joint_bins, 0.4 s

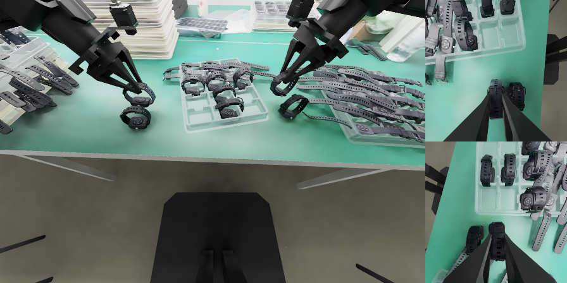R joints -100 48 97 -91 -100 60 68, 510 -163 81, -12 42 -90, 97 22 -3, 19. L joints 99 -61 -94 105 100 -44 -71, 474 206 79, -2 -42 -91, -100 -3 3, 19. Torso joints 200. Base. Camera 217 24 263, 49 0 -87, 0 -100 0

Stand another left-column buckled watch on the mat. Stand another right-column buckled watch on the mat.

138 130 128 131 138 133 123 20 120 121 128 127 118 121 135 17 128 128 128 128
